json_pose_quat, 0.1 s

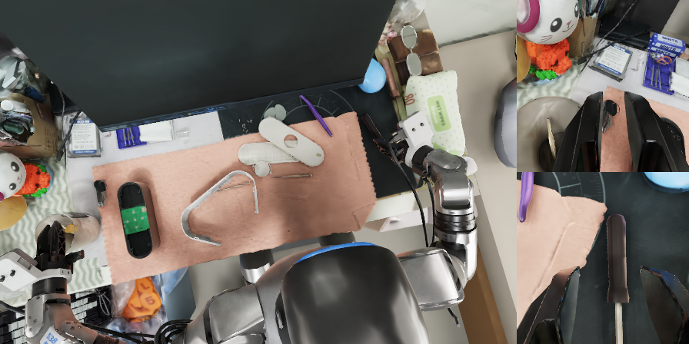R 237 -254 55, 63 27 -73, 33 -94 -7, 41. L 189 456 182, 89 14 -44, 23 -96 17, 15. Camera 162 64 743, 8 -2 -100, -22 -98 0
{"right": {"position": [0.237, -0.254, 0.055], "rotation": [0.092, -0.919, -0.144, -0.356], "gripper": 0.041}, "left": {"position": [0.189, 0.456, 0.182], "rotation": [0.011, 0.837, 0.147, 0.528], "gripper": 0.015}}

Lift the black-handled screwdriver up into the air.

{"right": {"position": [0.234, -0.258, 0.038], "rotation": [0.059, -0.932, -0.155, -0.322], "gripper": 0.040}, "left": {"rotation": [0.011, 0.836, 0.146, 0.528]}}
